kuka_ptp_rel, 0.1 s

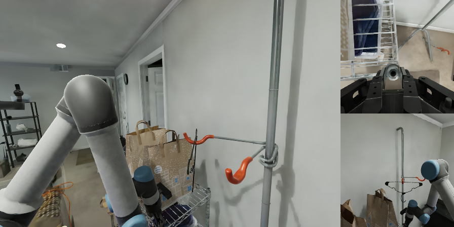R joints -186 -54 134 -183 -88 -6, 490 86 -82, 24 0 -97, 0 -100 0, 24. Camera 196 -427 525, 58 80 -15, 81 -59 -3

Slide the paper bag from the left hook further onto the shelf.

PTP_REL {A1 0.03, A2 0.01, A3 0.13, A4 -0.15, A5 -0.01, A6 0.02}
GRIP(0.0)
